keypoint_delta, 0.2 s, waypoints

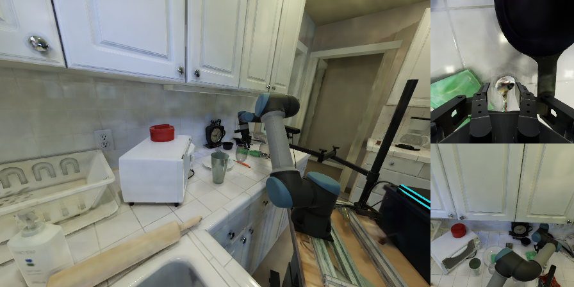R 301 401 1207, 23 95 -18, 74 -5 67, 36. Camera 429, 2 31 95, 100 -6 0

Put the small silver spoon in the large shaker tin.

R500503499495499497502499503
